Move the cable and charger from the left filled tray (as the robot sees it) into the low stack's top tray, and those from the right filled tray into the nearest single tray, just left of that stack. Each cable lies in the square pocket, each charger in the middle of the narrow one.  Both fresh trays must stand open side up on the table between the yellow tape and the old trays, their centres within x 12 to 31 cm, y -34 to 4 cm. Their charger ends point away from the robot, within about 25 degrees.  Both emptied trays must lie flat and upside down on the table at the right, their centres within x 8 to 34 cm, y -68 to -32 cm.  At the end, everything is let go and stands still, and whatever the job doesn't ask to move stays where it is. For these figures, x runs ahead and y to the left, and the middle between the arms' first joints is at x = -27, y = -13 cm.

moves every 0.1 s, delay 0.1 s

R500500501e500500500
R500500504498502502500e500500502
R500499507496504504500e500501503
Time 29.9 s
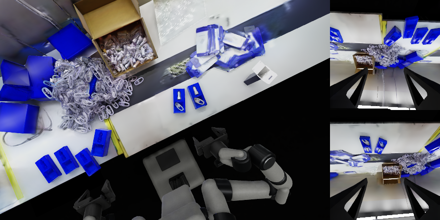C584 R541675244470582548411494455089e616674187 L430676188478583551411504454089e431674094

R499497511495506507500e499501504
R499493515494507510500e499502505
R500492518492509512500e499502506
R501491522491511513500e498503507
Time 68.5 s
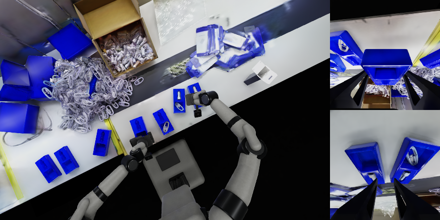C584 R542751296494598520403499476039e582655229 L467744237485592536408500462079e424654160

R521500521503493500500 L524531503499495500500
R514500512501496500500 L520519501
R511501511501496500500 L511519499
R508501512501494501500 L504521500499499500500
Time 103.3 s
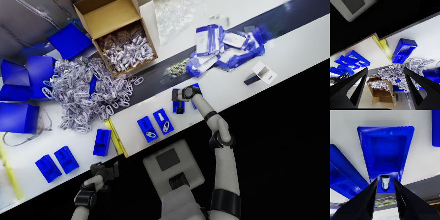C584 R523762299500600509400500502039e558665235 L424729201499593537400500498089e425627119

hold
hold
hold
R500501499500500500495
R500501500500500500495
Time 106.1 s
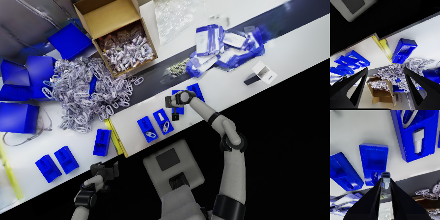C584 R513749288499600507400500491021e565655234 L424729201499593537400500498089e425627119

R470493479501493501500
R477493486501495501500
R479493488502495501500
R475493484502494500500
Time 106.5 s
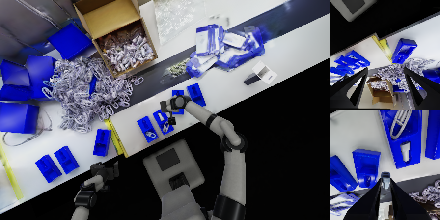C584 R505749280499600507401500484021e564654234 L424729201499593537400500498089e425627119

R469493478501492500500
R476493487501495501500
R476493487501495501500
R474494484502494500500
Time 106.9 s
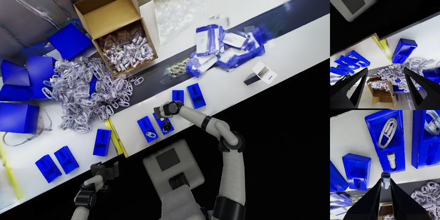C584 R497749273498600507403500476021e562654234 L424729201499593537400500498089e425627119

R468494477501492501500
R473493484501494502500
R477493487502495501500
R475494484502494500500
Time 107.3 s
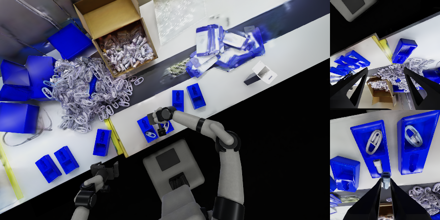C584 R488749265497600506405499468021e559655234 L424729201499593537400500498089e425627119

R469494477501492500500
R474494483501494501500
R477497485501494501500
R478499486502494500500
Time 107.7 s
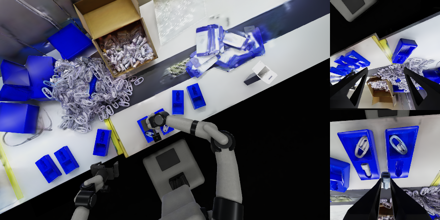C584 R478748256496600506409499459021e554656234 L424729201499593537400500498089e425627119

R477500485502494500500
R479499487501495501500
R486499491501497500500
R492503496
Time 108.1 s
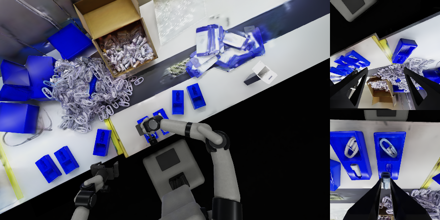C584 R472749251496600506411499454021e550658234 L424729201499593537400500498089e425627119

R494506500
R497508502
R497506502
R496504502
